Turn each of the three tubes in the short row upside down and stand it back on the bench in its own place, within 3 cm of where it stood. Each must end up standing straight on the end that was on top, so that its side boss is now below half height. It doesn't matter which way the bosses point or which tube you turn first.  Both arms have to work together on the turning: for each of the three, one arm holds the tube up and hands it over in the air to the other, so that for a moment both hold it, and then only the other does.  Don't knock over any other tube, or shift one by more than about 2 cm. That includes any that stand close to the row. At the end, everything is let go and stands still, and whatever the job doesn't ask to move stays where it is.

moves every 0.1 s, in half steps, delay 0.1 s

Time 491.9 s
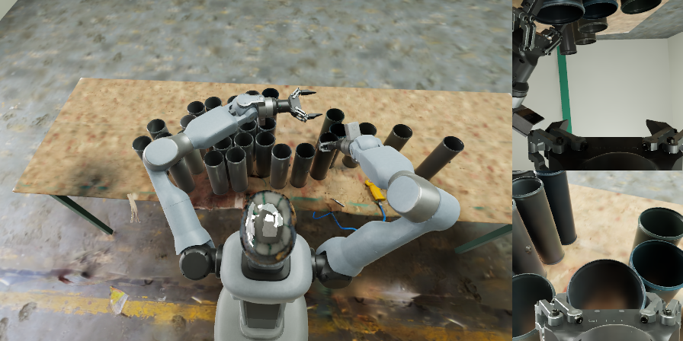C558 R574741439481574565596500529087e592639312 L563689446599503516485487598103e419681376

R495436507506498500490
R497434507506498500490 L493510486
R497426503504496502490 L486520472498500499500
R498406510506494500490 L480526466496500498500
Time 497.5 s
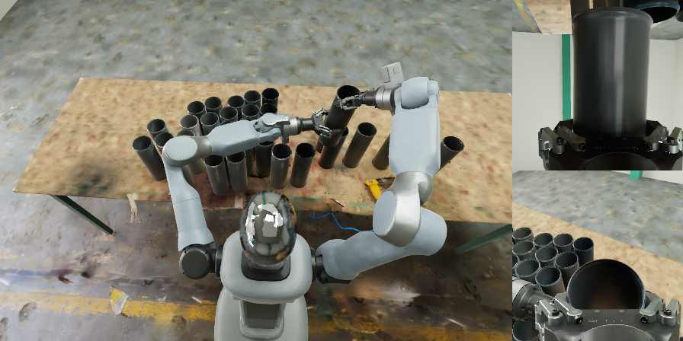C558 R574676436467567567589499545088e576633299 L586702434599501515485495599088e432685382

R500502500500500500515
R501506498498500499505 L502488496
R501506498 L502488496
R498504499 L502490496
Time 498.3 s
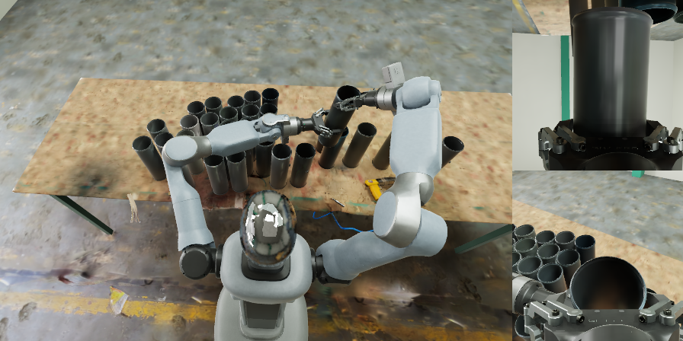C558 R576674432467568566589499545103e576633297 L586702434599501516485495599088e432685382

R527450455 L501478498
R525456461 L500474500496500498490
R514472476 L498486504e497508503
R512476481e484498491 L498492504494500500490e496512505
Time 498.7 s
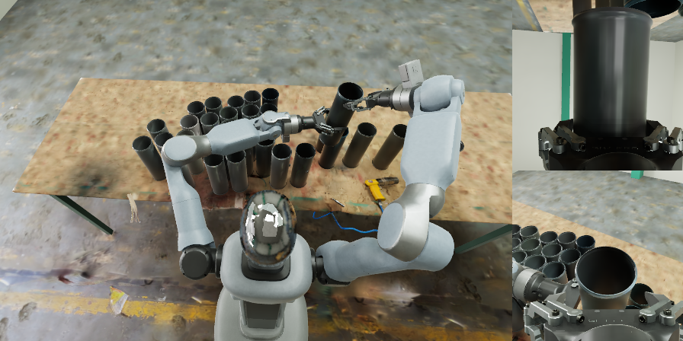C558 R580666424467567566589499545103e576633291 L586698433599501515485498599088e432684382

R514478478e483496495 L498492504489500500490
R515476480 L498488504490500498490
R513480484 L498490504492498499490
R508484486 L500494504492498499490
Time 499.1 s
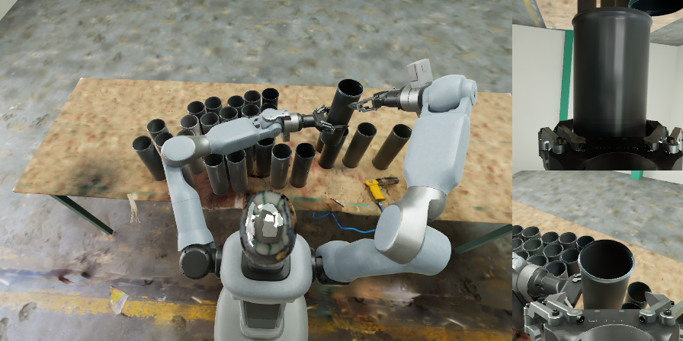C558 R582663420467567566589499545103e575633290 L586696434599501515485504599088e431685382

R506486490 L500498500
R508488492 L500498500496500500490
R508490492 L500500500
R506490490 L499496502496500500490
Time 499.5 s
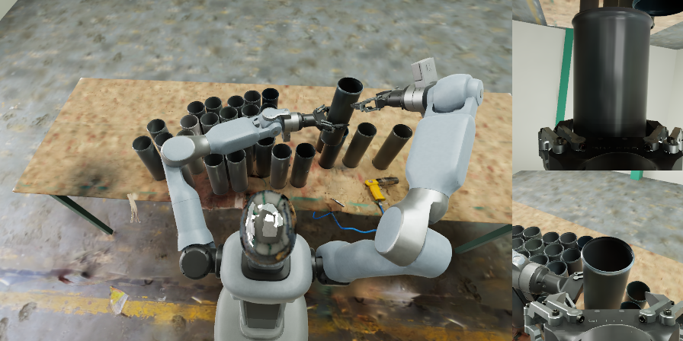C558 R583661418467567566589499545103e575633289 L586695434599501516484507598088e431685382

R506488490 L499494502
R508490492 L499494502496500498490e498512504
R503494497 L499498502464500494490e494528510
R503496499 L498504504430498491490
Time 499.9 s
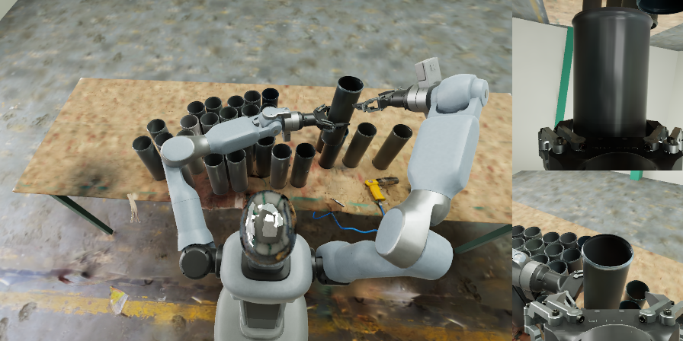C558 R584660417467567566589499545103e575633288 L587694433599501515485521597088e430688383

R503496499 L498504506410498488490
R501496498 L500500500398498484490
L500500500396498485490
L500504494396500485490
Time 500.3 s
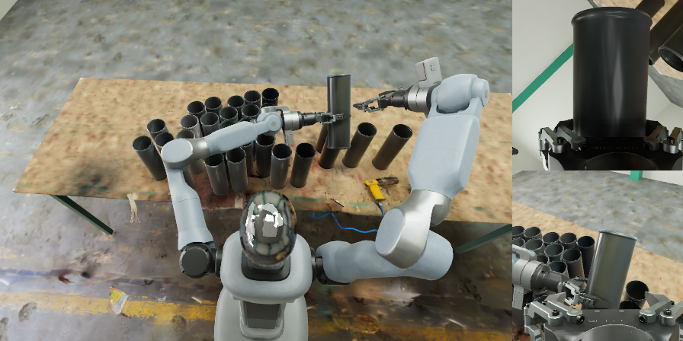C558 R584660417467567567589499545103e575633288 L586695435598503517489588547088e429697386

L502498494397500483490
L500500494397500483490
L500500494397500483490
L501498492397500483490
